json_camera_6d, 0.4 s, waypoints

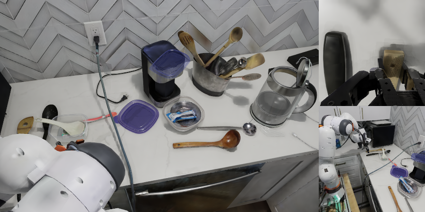R -553 257 880, -5 44 89, -98 14 -13, 25. Camera 865, 0 -62 -78
{"arm": {"position": [-0.553, 0.257, 0.880], "rotation": [0.183, 0.885, -0.429, -0.982, 0.142, -0.128], "gripper": 0.025}}

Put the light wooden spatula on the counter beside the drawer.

{"arm": {"position": [-0.553, 0.257, 0.880], "rotation": [0.182, 0.882, -0.435, -0.982, 0.145, -0.118], "gripper": 0.042}}
